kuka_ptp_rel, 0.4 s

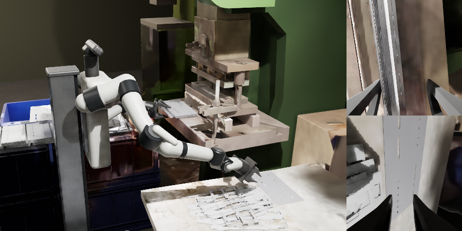R joints -20 53 -23 -78 -32 -1 -20, 584 -419 70, 77 0 -64, 64 -1 77, 25. L joints 29 24 37 -127 -47 -43 -33, 450 288 159, 88 -38 -28, -26 11 -96, 56. Camera -335 -1691 915, 36 87 -34, 92 -38 0

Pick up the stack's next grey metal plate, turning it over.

R: GRIP(25.8)
L: PTP_REL {A1 3.24, A2 0.64, A3 3.03, A4 -1.58, A5 2.78, A6 -2.40, A7 0.20}
L: GRIP(55.5)
